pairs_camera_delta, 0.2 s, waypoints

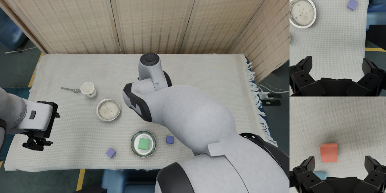R 23 -3 852, 2 40 92, -26 89 -38, 85. L -319 113 542, 2 39 92, -5 92 -39, 85. Camera 858, 0 -40 -91

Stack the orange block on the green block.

R: position x=+2 y=-9 z=+4 rotation rx=-0.8 ry=-0.9 rz=-1.3 grip=+1
